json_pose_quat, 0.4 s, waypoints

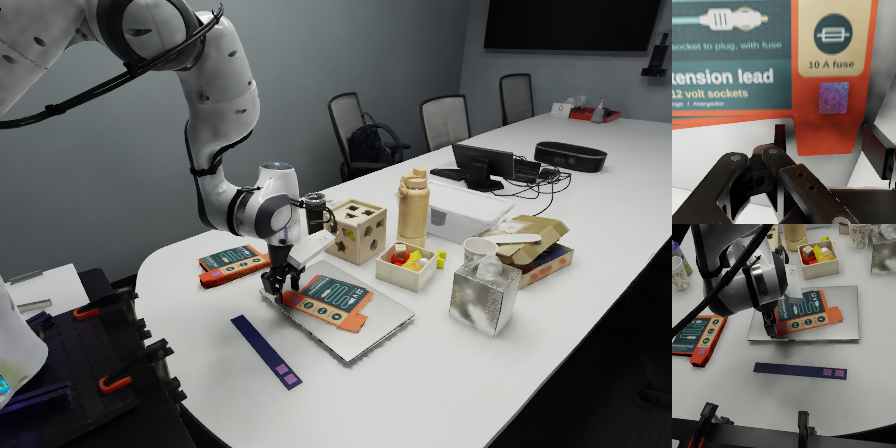R 545 53 35, 2 5 -100, -96 -27 -4, 59. Camera 123 -661 629, 57 69 -44, 77 -64 -2
{"arm": {"position": [0.545, 0.053, 0.035], "rotation": [0.026, -0.798, 0.603, 0.005], "gripper": 0.059}}

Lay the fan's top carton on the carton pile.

{"arm": {"gripper": 0.040}}
